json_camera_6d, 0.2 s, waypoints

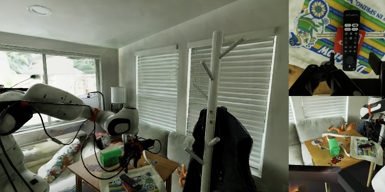R -74 398 817, 0 99 16, -71 11 -70, 63. Camera 609, 0 -99 -13
{"arm": {"position": [-0.074, 0.398, 0.817], "rotation": [0.708, 0.112, -0.698, -0.707, 0.107, -0.699], "gripper": 0.063}}

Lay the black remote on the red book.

{"arm": {"position": [-0.077, 0.400, 0.813], "rotation": [0.713, 0.095, -0.695, -0.702, 0.090, -0.707], "gripper": 0.062}}
